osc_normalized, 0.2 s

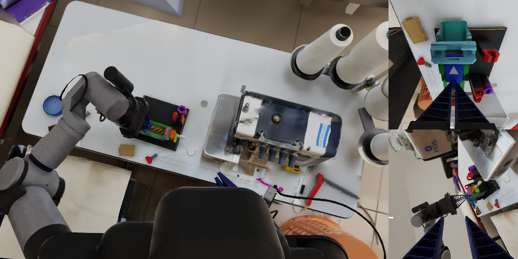R 183 -72 206, 83 53 -19, -30 13 -95, 38. L 351 149 116, -6 -21 -98, 95 -31 1, 8. Camera 145 -1 1159, 18 0 -98, 0 -100 0

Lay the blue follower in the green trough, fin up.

[0.000, 0.000, 0.000, 0.000, 0.000, 0.000, 0.25, 0.000, -0.003, -0.015, 0.000, 0.000, 0.000, 1.00]
